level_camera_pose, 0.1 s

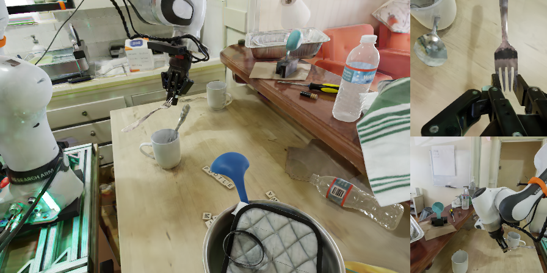R -132 375 764, -29 90 -34, -77 0 64, 24. Camera 496, -3 57 82, 100 5 0
R467594441471590466423500564024

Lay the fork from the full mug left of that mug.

R470613441469587463424500564000
